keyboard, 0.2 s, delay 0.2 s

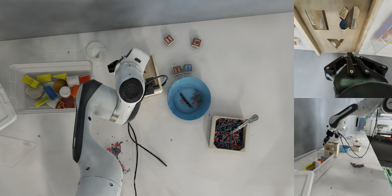R -89 1168 226, -12 89 44, -97 -1 -25, 7. Camera 1301, 0 100 7, 100 0 0

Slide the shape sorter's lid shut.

> a1 r9 x1
